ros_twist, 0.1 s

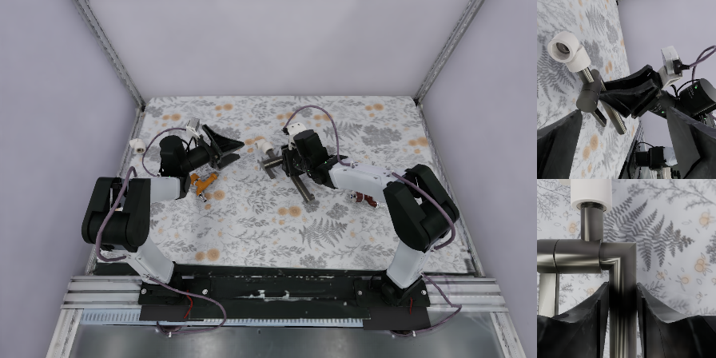R 388 -26 73, 64 43 -64, 46 -88 -13, 26. L 387 138 160, 61 -79 -10, -18 -26 95, 85. Camera -108 17 853, 49 2 -87, 1 -100 -2

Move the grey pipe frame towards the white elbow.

right_twist: {linear: {x: -0.002, y: -0.005, z: -0.053}, angular: {x: -0.08, y: 0.01, z: 0.00}}
right_gripper: {position: 0.000}
left_twist: {linear: {x: 0.000, y: 0.000, z: 0.000}, angular: {x: 0.00, y: 0.00, z: 0.00}}
left_gripper: {position: 0.085}
